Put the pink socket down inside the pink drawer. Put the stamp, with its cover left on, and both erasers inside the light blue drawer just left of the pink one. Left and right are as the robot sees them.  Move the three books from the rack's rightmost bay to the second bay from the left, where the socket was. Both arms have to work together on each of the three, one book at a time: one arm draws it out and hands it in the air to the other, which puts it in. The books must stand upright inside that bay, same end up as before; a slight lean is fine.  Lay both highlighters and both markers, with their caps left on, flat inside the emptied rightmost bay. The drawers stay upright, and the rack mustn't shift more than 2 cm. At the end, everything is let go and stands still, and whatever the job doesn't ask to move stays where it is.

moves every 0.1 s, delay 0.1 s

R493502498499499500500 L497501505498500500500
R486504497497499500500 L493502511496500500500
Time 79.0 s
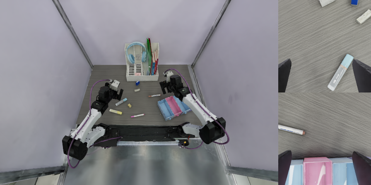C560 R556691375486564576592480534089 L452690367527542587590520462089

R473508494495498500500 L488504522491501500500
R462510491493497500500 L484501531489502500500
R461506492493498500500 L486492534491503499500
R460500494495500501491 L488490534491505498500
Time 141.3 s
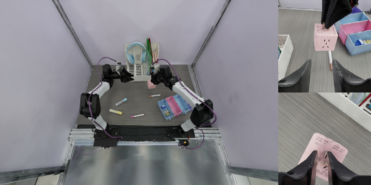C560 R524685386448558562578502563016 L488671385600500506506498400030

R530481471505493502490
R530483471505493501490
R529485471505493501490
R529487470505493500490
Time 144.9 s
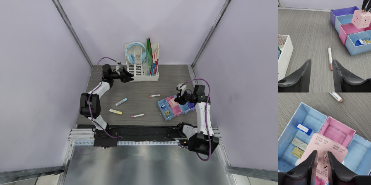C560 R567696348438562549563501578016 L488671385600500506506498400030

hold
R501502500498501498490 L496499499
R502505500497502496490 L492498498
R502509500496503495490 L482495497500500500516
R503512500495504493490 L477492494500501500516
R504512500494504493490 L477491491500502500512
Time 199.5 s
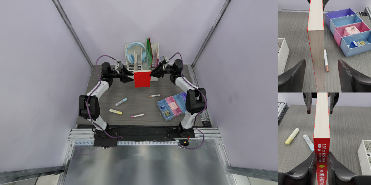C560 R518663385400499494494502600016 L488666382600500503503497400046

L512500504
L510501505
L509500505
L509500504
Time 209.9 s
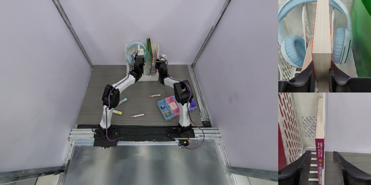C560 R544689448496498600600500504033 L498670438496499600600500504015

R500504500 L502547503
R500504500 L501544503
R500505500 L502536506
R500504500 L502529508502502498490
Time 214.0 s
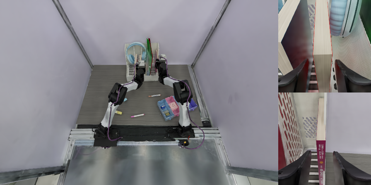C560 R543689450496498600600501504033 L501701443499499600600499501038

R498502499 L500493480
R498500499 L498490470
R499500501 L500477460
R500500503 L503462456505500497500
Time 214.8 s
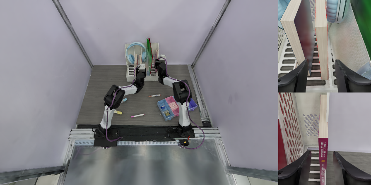C560 R542691450496499600600500504033 L501696427500501600600501500038

R501496507 L497483477503498499500
R502497506 L498483481503498498500
R503497507 L498484484503499499500
R503497508 L498486487503499499500
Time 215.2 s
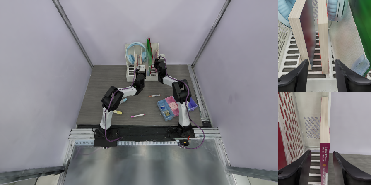C560 R542691452496499600600500504033 L501693421499501600600501501038

R503497509 L498488487
R504497509 L498489487
R505498509 L499489489
R505498510 L499490492
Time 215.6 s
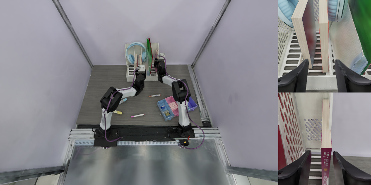C560 R541690454496499600600500504033 L501691419499501600600501501038

R506497508 L499492495
R506498506 L499493496
R507498503 L499494496
R507497503 L499494496
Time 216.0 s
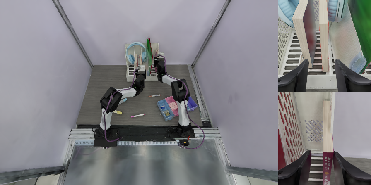C560 R540691456496499600600500504033 L501691418499500600600500501038

R507497503 L500493497
R507497503 L500494499
R506497503 L500496500
R504498502
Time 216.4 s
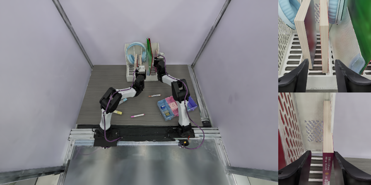C560 R540690456496499600600500504033 L501689417499499600600500501038

R503499501
L500502500
hold
hold
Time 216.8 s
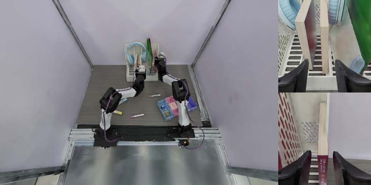C560 R542690456496498600600500504033 L500688417498498600600500502038

hold
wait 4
R500500500500499500467
R500500500500499500467
R500500500500499500479
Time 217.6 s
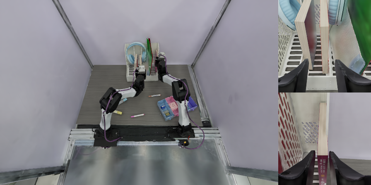C560 R542690456496498600600500504022 L500688417498498600600500502038

R499500500500499500489
R499500500500499500489
R499500500500499500489
hold
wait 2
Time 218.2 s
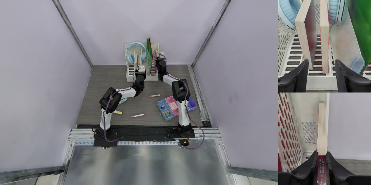C560 R542690457496498600600500504012 L500689417498498600600500502038

hold
hold
R499496499 L498500499500502500500
R498491499 L497499497500504500500
R495478499 L493495493500510500500
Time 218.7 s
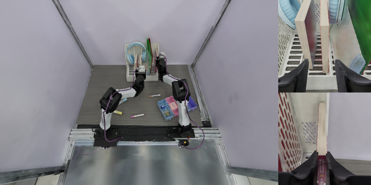C560 R542690457495498600600500505012 L500690417499499600600501501038

R492466499 L491487489501516499500
R491453497 L488480487501521498500
R489440493 L486476488502524497500
R490440490504501501490 L493481492502520497500
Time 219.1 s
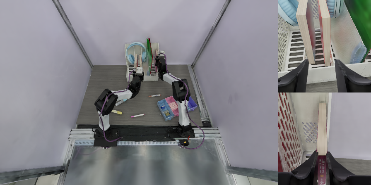C560 R542689458495503600600499505012 L496688412511500599599502489038

R491428484506501502490 L498489491500521498505
R494431484508501503490 L506498494499516499505
R496418481509501503490 L503501491498518500500
R499421484511502504490 L501500495499513500500
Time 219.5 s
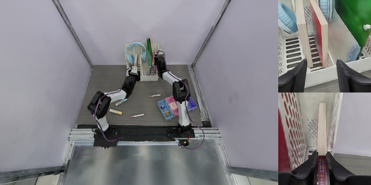C560 R539687456493510599600497507012 L493684410527499596596500473042

R500423487513502504490 L500499496499509499500
R500427490514502505490 L502497499500505499500
R500422487515502505490 L501498496499508499500
R500425488514503505490 L499499497499507499500
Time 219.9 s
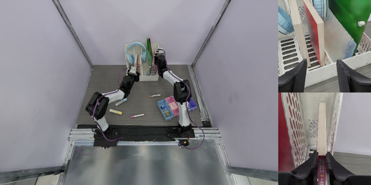C560 R539683454493512599600496507012 L493683409534499594594500466042

R500425488515502505490 L499499498499506499500
R500425490515503505490 L499497500500503498500
R500427491516503505490
R501418482515503505490 L496497496499508499500
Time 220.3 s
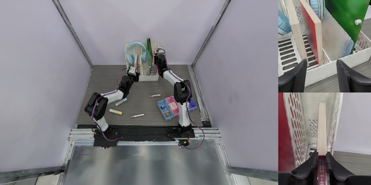C560 R539682453493513599600496507012 L493683408538500593593500462042

R501420481515503505490 L496497496499507499500
R501424483515502505490 L496497497499506499500
R502425478514502505490 L496494495500509499500
R503437476511502504490 L497496492499512499500
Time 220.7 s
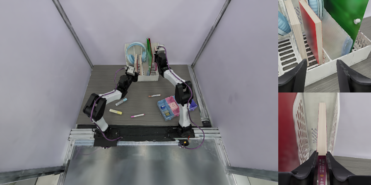C560 R538671451493507600600497507012 L491682407542499591591500458042

R503447465508503503490 L492495489499516500507
R503454454507503502490 L490492487499518500507
R503462448506503502490 L493491485499520500505
R503469446506503502490 L496494484499520500500
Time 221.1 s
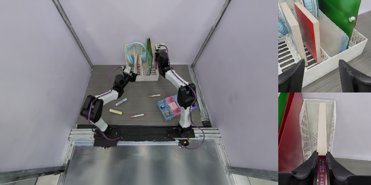C560 R538662442494504600600498506012 L487679405552499585585499448049

R505475447506503502490 L498497483498521500500
R506479448507504502490 L498500483497521501500
R506478460508504502490 L499501486497517500500
R506474460509504503490 L498499485498517500507
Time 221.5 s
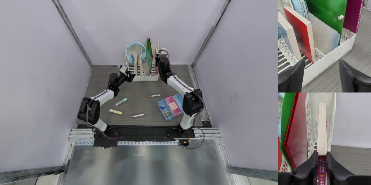C560 R537662427494507600600497506012 L484677402565499576576499435049

R506473459510503503490 L498497485498517500507
R507476451509503503490 L495495484498518500505
R506476459509503503490 L496495487498515500500
R505475459509503503490 L496493487499516500500
